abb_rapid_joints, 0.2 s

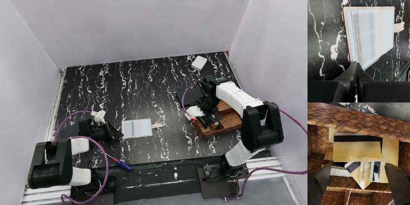R joints 8 90 62 -65 -12 -108, 265 -266 77, -8 18 -98, 90 44 1, 90. L joints 0 81 16 16 43 -24, 239 181 17, 48 -69 -54, -9 -66 75, 0. Camera -143 26 891, 54 -4 -84, -10 -99 -2
T_ROB_R: MoveAbsJ [8.5,90.1,62.3,-65.2,-11.6,-108.2], vmax, fine, tool0;
T_ROB_R: g_MoveTo 90.1;
T_ROB_L: MoveAbsJ [0.1,81.4,16.1,16.5,43.0,-24.1], vmax, fine, tool0;
T_ROB_L: g_MoveTo 0.0;

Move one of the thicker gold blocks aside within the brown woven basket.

T_ROB_R: MoveAbsJ [8.6,90.5,60.7,-63.3,-11.5,-107.9], vmax, fine, tool0;
T_ROB_R: g_MoveTo 90.8;
T_ROB_L: MoveAbsJ [-0.1,81.9,15.9,15.0,40.7,-23.7], vmax, fine, tool0;
